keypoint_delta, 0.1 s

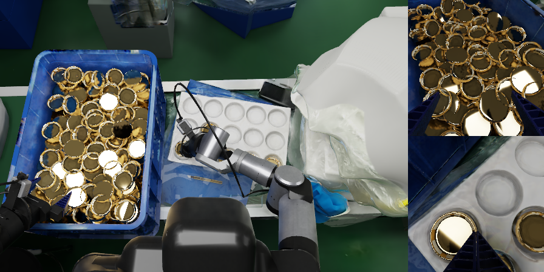R -62 1257 461, -33 85 41, 78 -1 63, 3. L -435 962 222, 32 60 73, 92 0 -40, 103. Camera 1304, -1 93 36, 100 1 0

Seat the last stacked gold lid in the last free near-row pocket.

R498502500502500502495500497
